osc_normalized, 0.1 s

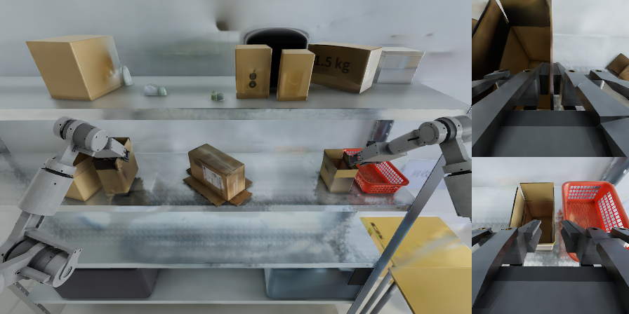R 819 -470 145, 68 0 -73, 1 -100 0, 32. L 844 452 147, 68 7 -73, 9 -100 -1, 4. Base. Camera 100 1 652, 83 0 -55, 0 -100 0

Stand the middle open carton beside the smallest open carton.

[0.000, 0.000, 0.000, 0.000, 0.000, 0.000, 0.10, -0.090, -0.302, 0.035, 0.034, -0.006, -0.232, 0.92, 0.000, 0.000, 0.000]
